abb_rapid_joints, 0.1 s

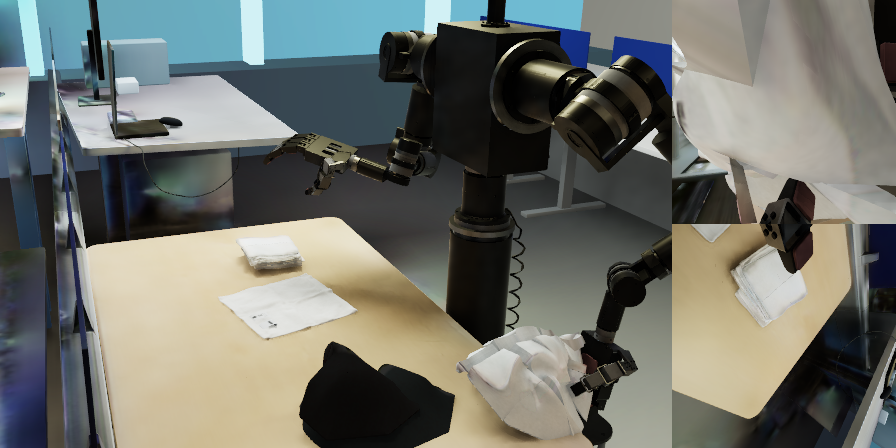R joints 95 -78 -132 -109 -90 86 64, 351 -474 256, 93 2 -37, 1 -100 -1, 117, tips -37 84 167, 69 210 227, 65 238 202, 65 257 170. L joints 128 63 111 94 2 -39 -37, 38 465 -8, 45 79 -41, -48 60 64, 0, tips -32 -91 163, -16 -132 148, -32 -138 114, -1 -111 49. Camera 1034 1673 948, -32 -88 -34, -94 34 0
T_ROB_R: MoveAbsJ [94.6,-77.9,-132.1,-109.4,-90.5,86.0,63.7], vmax, fine, tool0;
T_ROB_R: g_MoveTo 117.0;
T_ROB_R: Set_thumb [-37.2,84.5,166.8];
T_ROB_R: Set_index [68.6,210.4,226.9];
T_ROB_R: Set_middle [65.0,238.1,202.1];
T_ROB_R: Set_ring [65.3,257.4,169.8];
T_ROB_L: MoveAbsJ [127.8,63.0,111.4,93.6,1.7,-38.9,-36.9], vmax, fine, tool0;
T_ROB_L: g_MoveTo 0.0;
T_ROB_L: Set_thumb [-32.0,-90.9,163.3];
T_ROB_L: Set_index [-16.0,-132.0,147.8];
T_ROB_L: Set_middle [-32.4,-138.2,113.7];
T_ROB_L: Set_ring [-1.3,-110.8,49.1];

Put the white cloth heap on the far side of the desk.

T_ROB_R: Set_thumb [-37.4,84.4,166.9];
T_ROB_R: Set_index [67.9,210.3,226.8];
T_ROB_R: Set_middle [64.8,238.0,202.1];
T_ROB_R: Set_ring [64.7,257.2,169.8];
T_ROB_L: MoveAbsJ [128.5,62.7,111.0,95.5,1.5,-40.0,-36.7], vmax, fine, tool0;
T_ROB_L: Set_thumb [-32.2,-90.5,163.9];
T_ROB_L: Set_index [-15.9,-132.3,148.0];
T_ROB_L: Set_middle [-32.5,-138.6,114.1];
